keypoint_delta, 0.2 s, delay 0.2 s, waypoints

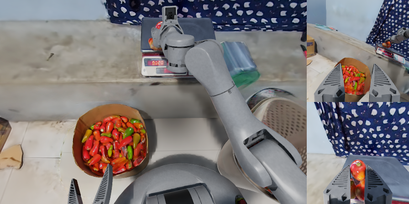R 37 486 592, -9 50 86, 99 1 10, 57. L -194 574 35, -18 36 91, 90 -31 30, 119. Base. Camera 1117, 0 89 46, 100 0 0

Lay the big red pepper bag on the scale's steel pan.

R503505509498497499487498503 L500500500496501499504498501 B500500499
